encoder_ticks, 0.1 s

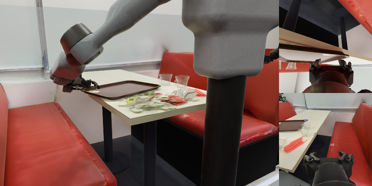R joints 84 -75 -86 116 4 -28 -78, 300 -453 137, 76 30 -57, 38 -93 2, 89. L joints 35 -40 1 -53 141 7 -49, 619 376 30, 68 -60 -43, 66 75 -1, 72. Camera -617 567 288, 91 -35 -23, -36 -93 -1
3004,1198,1072,3372,2091,1727,1155,89,2448,1593,2061,1447,3654,2124,1489,72

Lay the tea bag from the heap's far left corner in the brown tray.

3004,1198,1072,3372,2091,1727,1155,89,2584,1712,2018,1233,3591,2052,1583,71
